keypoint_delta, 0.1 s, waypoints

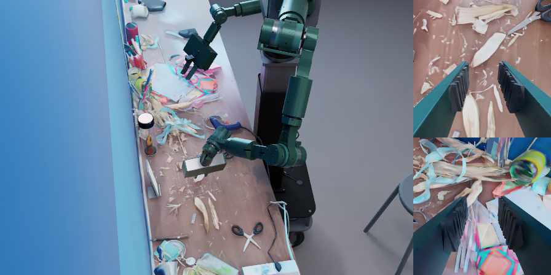R -90 1413 1893, -51 82 -25, -55 -9 83, 34. L -24 1496 1366, -12 88 45, 96 -1 27, 35. Base. Camera 1577, 0 69 72, 100 0 0

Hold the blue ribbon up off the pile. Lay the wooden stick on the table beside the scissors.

R472504469518507501513508486 L482503547496497502504495509 B500500500
